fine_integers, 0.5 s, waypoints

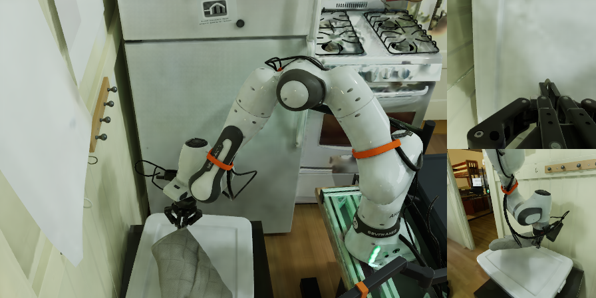R 583 -156 262, 21 19 -96, -98 1 -21, 8. Camera 508 821 1460, -6 -76 -65, -100 8 0
58341,-15612,26165,-20333,20057,-199,777

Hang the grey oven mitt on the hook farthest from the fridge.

54251,-6048,42902,-26792,15600,-4628,23
